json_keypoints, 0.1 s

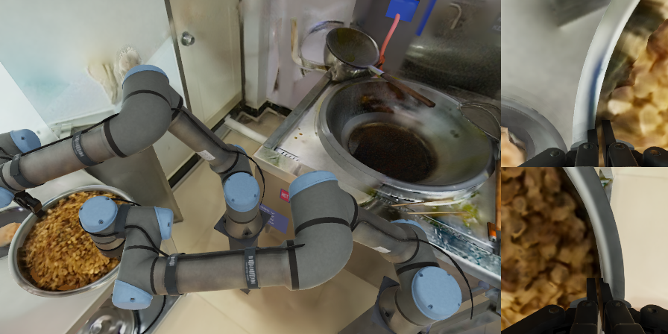R -361 501 115, -4 19 -98, 7 -98 -20, 4. L -400 842 126, 0 -16 -99, 15 -98 16, 5. Camera -443 -9 963, 54 33 -77, 53 -85 0
{"right": {"points": [-356.2, 477.4, 232.6, -362.2, 512.3, 117.3, -360.5, 488.8, 112.6]}, "left": {"points": [-399.6, 861.4, 244.4, -398.3, 829.7, 128.0, -402.1, 854.6, 124.0]}}

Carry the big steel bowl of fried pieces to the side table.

{"right": {"points": [-355.5, 478.4, 232.1, -361.4, 512.1, 116.6, -360.0, 492.6, 112.6]}, "left": {"points": [-399.4, 860.8, 242.4, -398.7, 831.3, 125.7, -401.7, 850.8, 122.5]}}
